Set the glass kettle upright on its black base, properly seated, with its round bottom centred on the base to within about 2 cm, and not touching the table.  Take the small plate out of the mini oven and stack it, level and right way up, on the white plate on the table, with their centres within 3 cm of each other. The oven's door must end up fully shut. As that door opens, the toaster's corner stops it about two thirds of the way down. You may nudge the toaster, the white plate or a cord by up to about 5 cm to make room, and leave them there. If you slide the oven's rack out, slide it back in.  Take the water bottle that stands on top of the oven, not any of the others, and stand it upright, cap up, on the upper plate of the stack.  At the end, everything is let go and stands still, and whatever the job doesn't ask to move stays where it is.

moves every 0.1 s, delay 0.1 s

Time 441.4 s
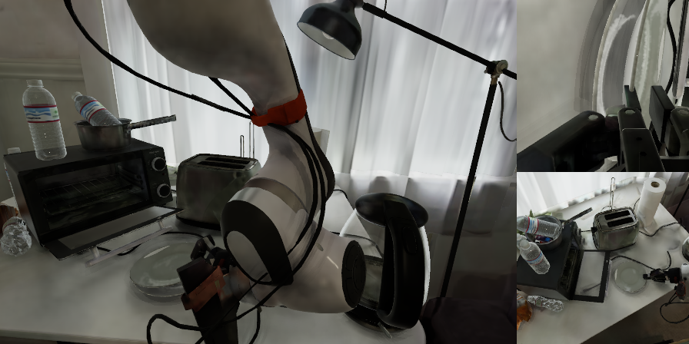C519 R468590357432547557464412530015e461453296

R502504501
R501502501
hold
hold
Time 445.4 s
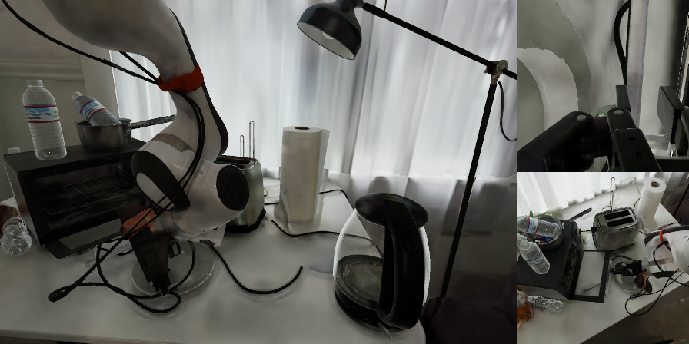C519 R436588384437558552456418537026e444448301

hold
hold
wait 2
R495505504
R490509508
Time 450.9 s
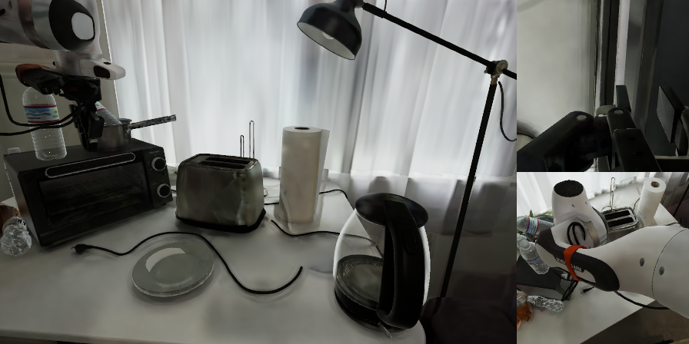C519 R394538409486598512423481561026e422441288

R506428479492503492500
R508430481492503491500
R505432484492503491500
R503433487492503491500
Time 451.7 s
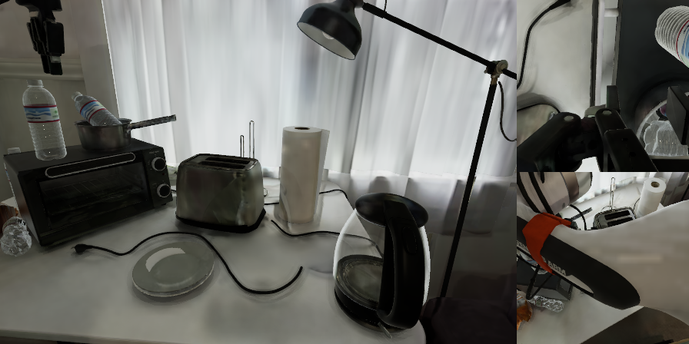C519 R385496403495600505422493562038e420440285

R474491520494504495512
R486498517494504495500
R491501516495504496511
R494502513496504496511
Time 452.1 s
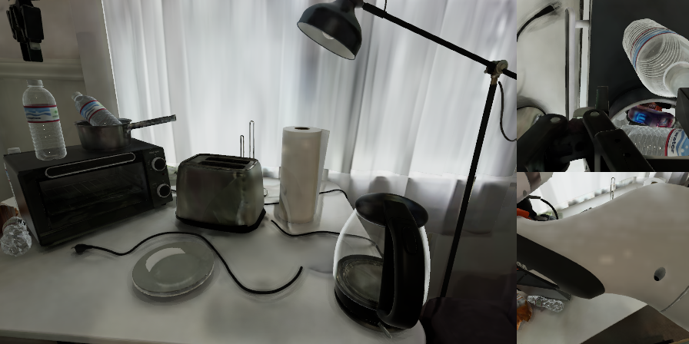C519 R373492407496600502421495562050e418444295

R495502510497504496510
R497501508497504495500
R499501505497504495500
R502501504497503495500
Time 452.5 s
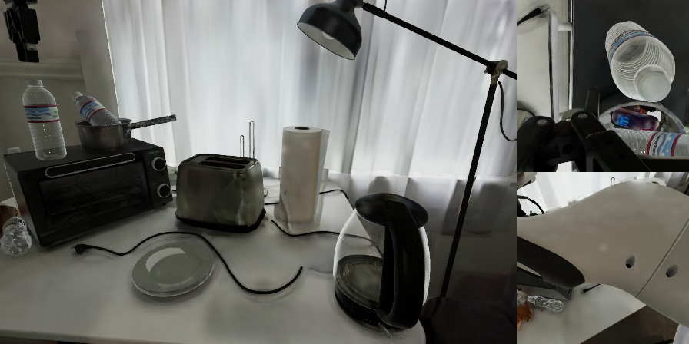C519 R368492411496600502422496562061e416447301

R504501504497503496500
R505502503497504496500
R505502503498504496500
R506502502498504495500
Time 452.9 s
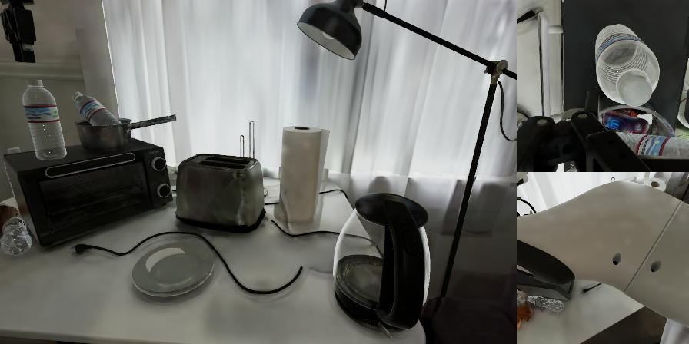C519 R365492413496600501421496562061e415449305

R508501501498503495500
R511501499497503495500
R513501499497504495500
R514501498497504495500
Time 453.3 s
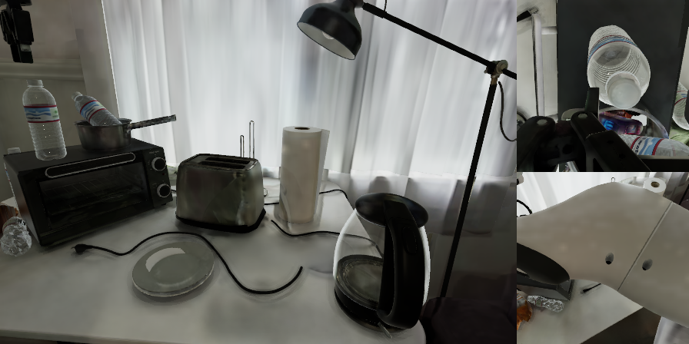C519 R363493413496600501421496562061e414450306

R514501498498504495500
R514501498498504495500
R511501498498503496500
R507501499499502498500
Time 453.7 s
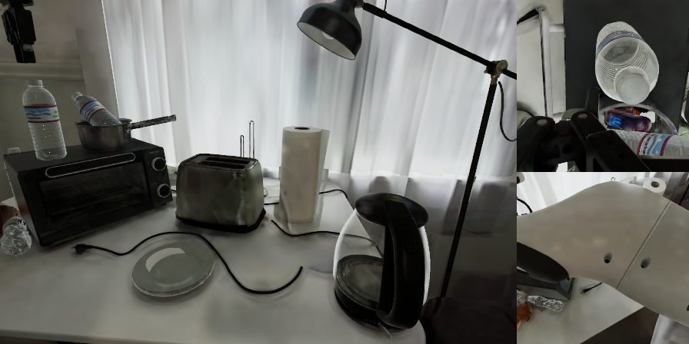C519 R365493413499600500423499563061e414450307

R503501499
hold
hold
hold
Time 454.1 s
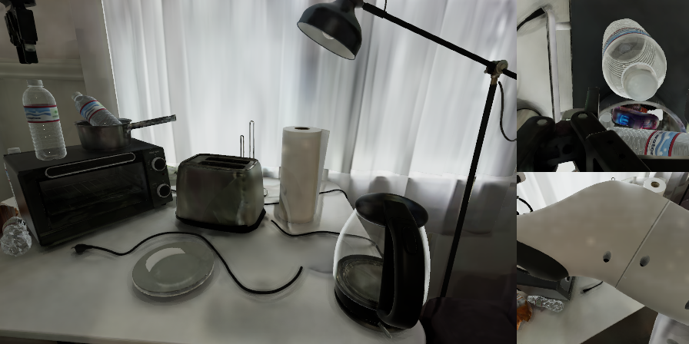C519 R366493413500600500424500565061e414451307

R500511501
R499522502
R499530503
R498533505
R500528504
R502523503
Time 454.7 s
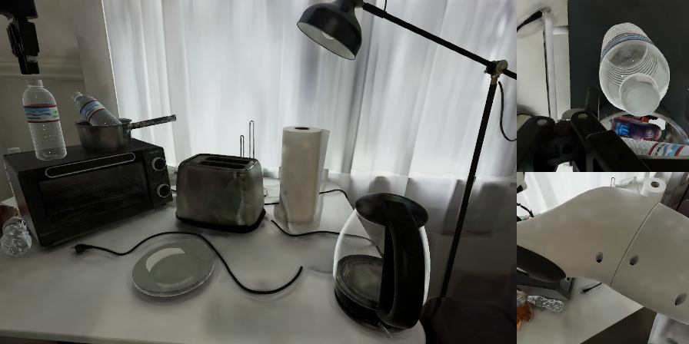C519 R365500414500600498423502564061e414451308

R503514502
R503508501
R503503500
R503502500
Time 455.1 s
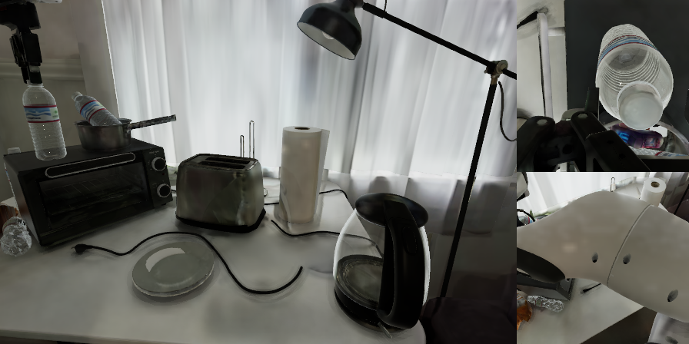C519 R365504414501600498423502564061e414451308

R503501500502500501460
R503502499501500501460
R503501497501500500460
R501501497500500500460
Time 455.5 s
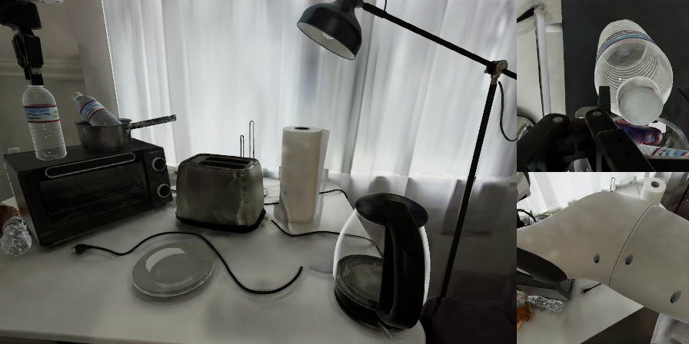C519 R366504415500600500424501564042e414450307

R500501497500499501464
R499500498499499501473
R499500499499500501473
R499500499499499501473
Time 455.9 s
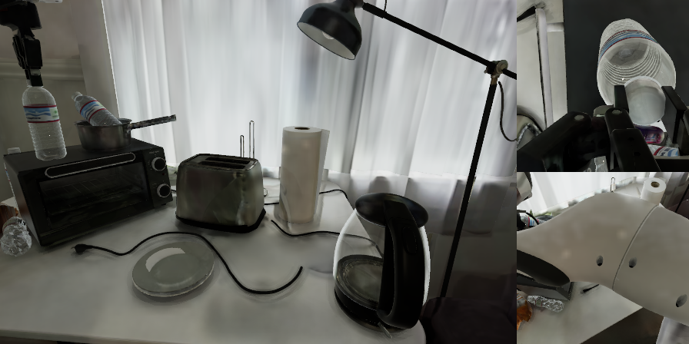C519 R366504414500600500424500565028e415449306

hold
hold
hold
hold
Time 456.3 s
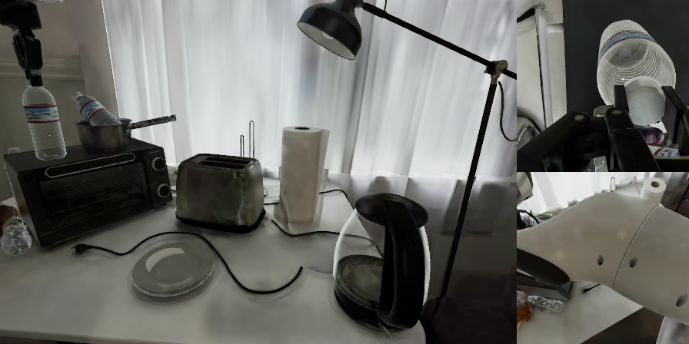C519 R366504414500600500423500564028e415449306

R499494500
R499487500
R502471498
R506454496
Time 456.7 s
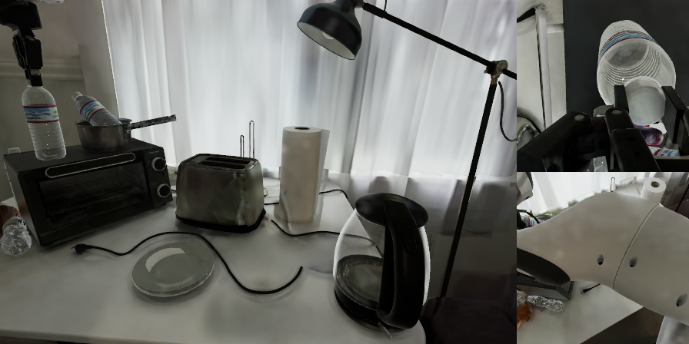C519 R366504414500600499423500564028e415449305

R518454492
R528461488
R538472483
R545481478
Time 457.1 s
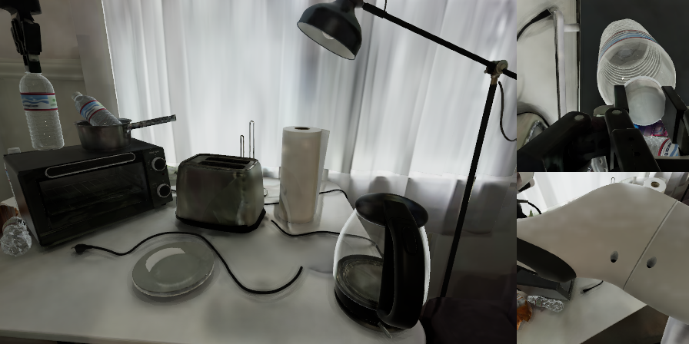C519 R370496411499600498423501564028e416448303

R548487473
R547489472
R533490479504501499490
R532490480504501499490
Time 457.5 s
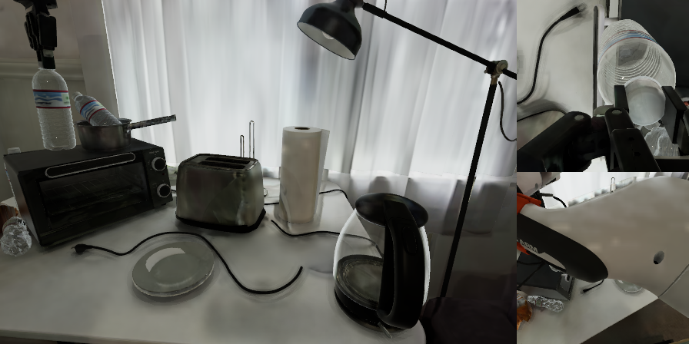C519 R384495404499600496423502564028e419443295

R533490480505500499490
R538490479505500499490
R531489485505500499490
R533489484505500499490
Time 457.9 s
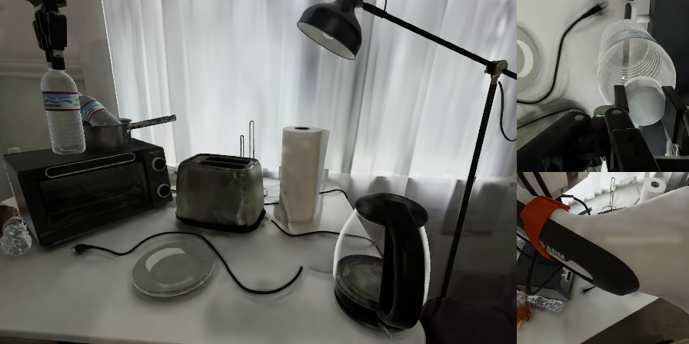C519 R393495398499600495423502564028e421440285

R534489483505500500490
R538490481505500500490
R530489486504500499490
R531491485505500499490
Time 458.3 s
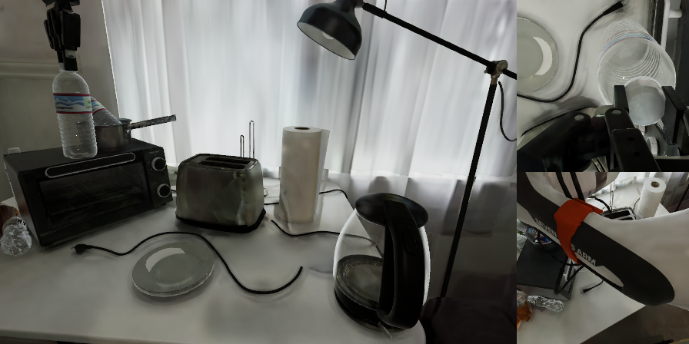C519 R404496392499600495423502564028e422438277

R532494485505500499490
R536497483505500499490
R529495488505500499490
R530497488505500499490
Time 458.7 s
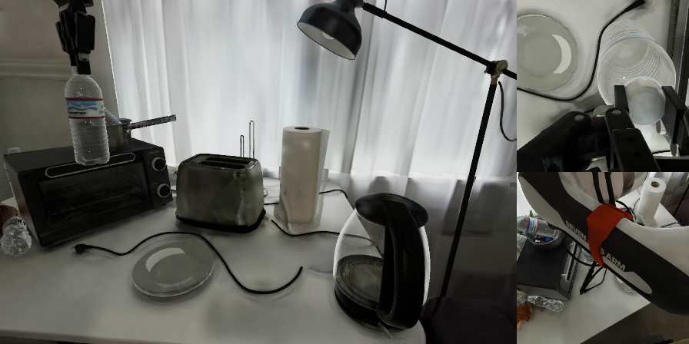C519 R414498386499600495424502564028e422437271

R530500488505499499490
R535504487505499499490
R527500491505499499490
R528503492505500499490
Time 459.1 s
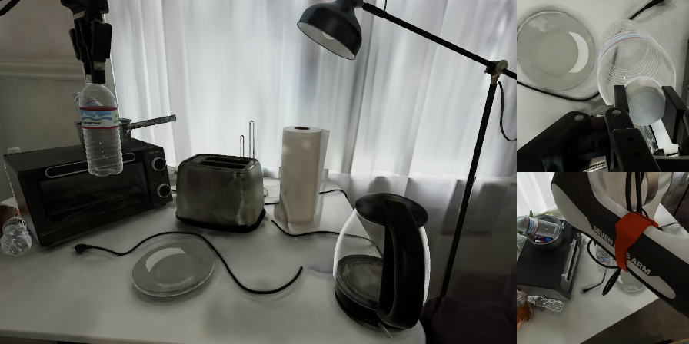C519 R423502381498600495424502564028e422436265

R528506492505500498490
R532511491505499498490
R525505495504499498490
R526507495504499498490
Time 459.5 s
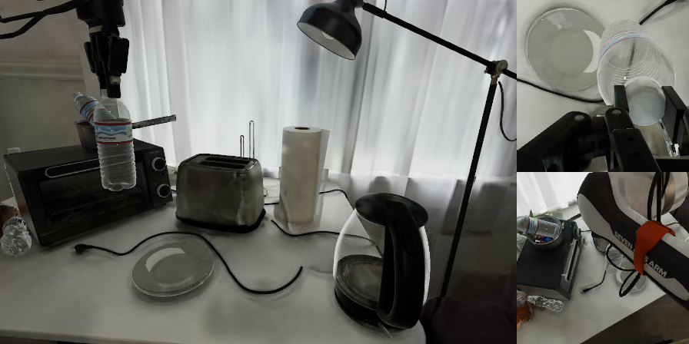C519 R431509377498600496424501565028e422436261

R528509495504499497490
R532513494505499497490
R526506497505499497490
R528507496504499496490
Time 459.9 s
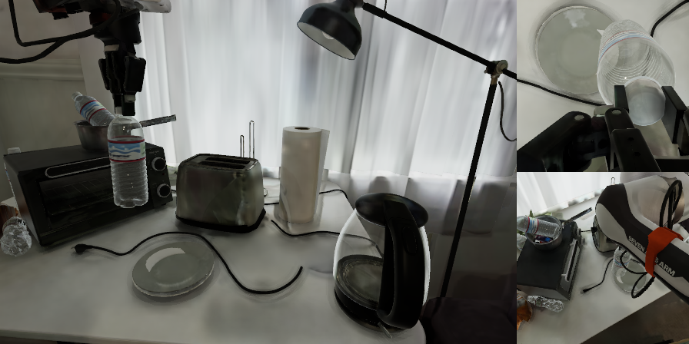C519 R439517374496600496424500565028e423436259

R530508496504499496490
R535512495504499496490
R529506497504499495490
R528510498504499495490
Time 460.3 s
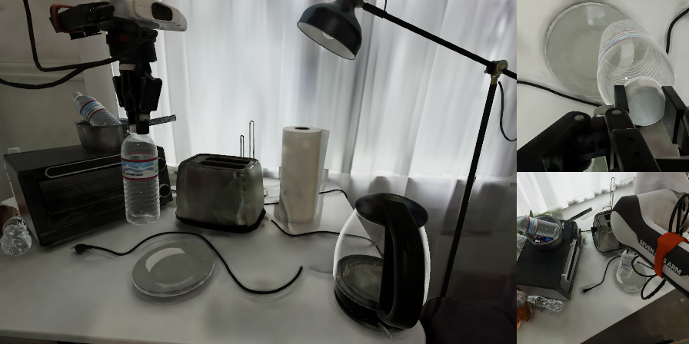C519 R446524370495600496424499565028e423436258

R526514499504498495490
R526517499504498495490
R523511500503498495490
R519510503503498494490
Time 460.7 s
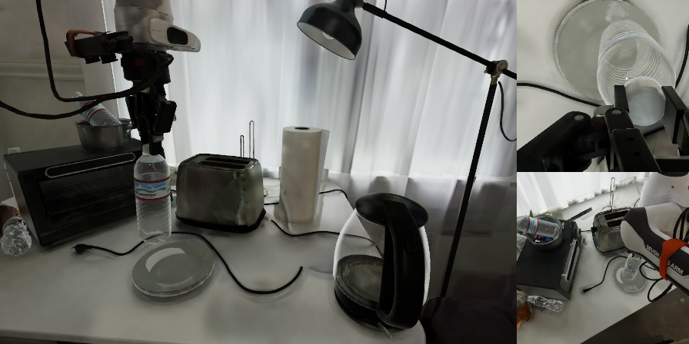C519 R451533367495600497424498565028e423436257

R514508508503498494490
R512507510503498494490
R511505511503498495490
R511502512502498495490
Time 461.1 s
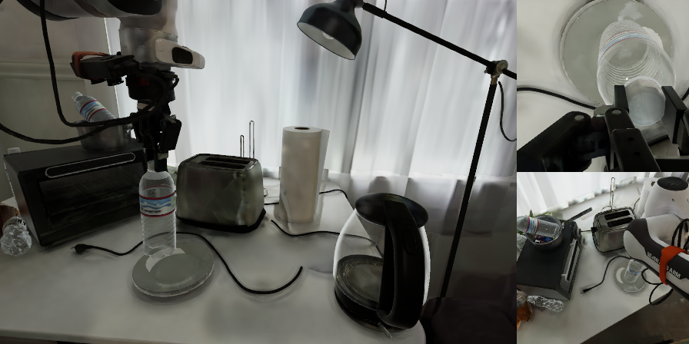C519 R453540365496600497424498565028e424436258

R511499512502498495490
R511497513502498495490
R512496513503498495490
R512496513503498495490
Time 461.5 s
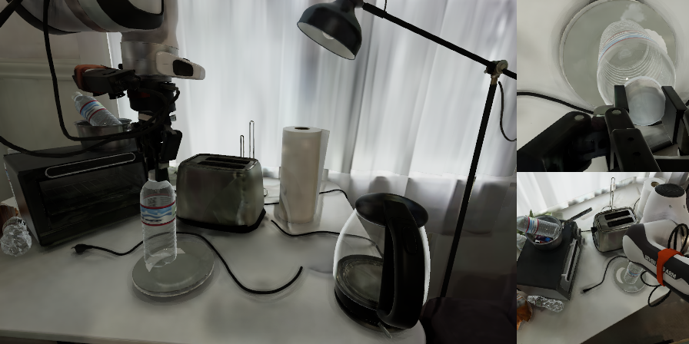C519 R453544365496600497424498565028e424436259

R512496512503498495490
R511493512502498495490
R511490512502498495490
R511488513502498495490
